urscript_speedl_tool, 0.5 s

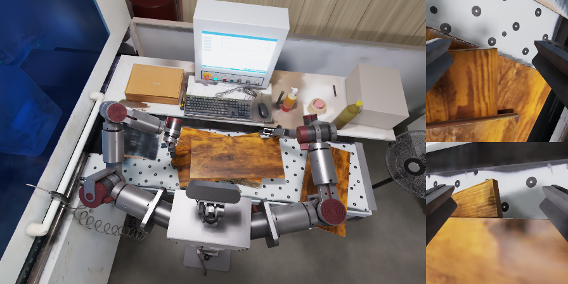R 353 1241 713, -48 76 43, 85 53 1, 72. L -222 1198 596, -14 92 37, -16 -39 91, 66. Camera 1379, 2 89 46, 100 -2 0

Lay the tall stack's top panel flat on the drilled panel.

speedl(in_tool([-0.068, 0.037, -0.065, -0.05, 0.13, 0.19]), a=5) # right
rq_move(36) # right
speedl(in_tool([0.000, 0.000, 0.000, 0.00, 0.00, 0.00]), a=5) # left
rq_move(46) # left
